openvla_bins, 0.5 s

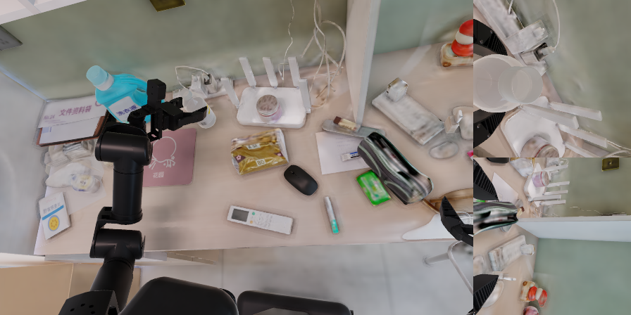R 457 55 637, -19 -73 66, 91 -37 -16, 94. L -124 -170 1034, 65 -37 66, 74 50 -45, 65. Camera 939, -29 -36 -89

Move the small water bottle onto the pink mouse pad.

128 128 128 128 128 128 255 133 134 144 127 128 128 254
